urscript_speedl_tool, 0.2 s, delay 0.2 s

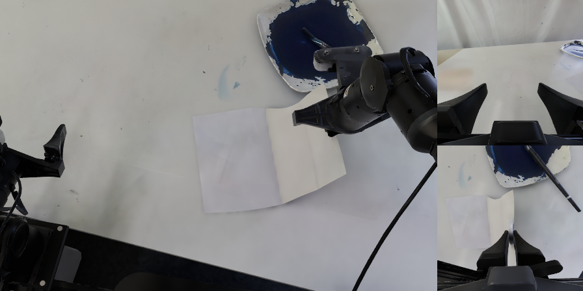R 193 596 271, -3 98 19, 99 1 10, 8. L -309 574 254, 10 40 91, 98 9 -15, 100. Camera 723, 0 93 36, 100 0 0

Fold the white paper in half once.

speedl(in_tool([0.007, -0.140, -0.031, 0.01, 0.01, 0.00]), a=5) # right
rq_move(255) # right
speedl(in_tool([0.000, 0.000, 0.000, 0.00, 0.00, 0.00]), a=5) # left
rq_move(0) # left
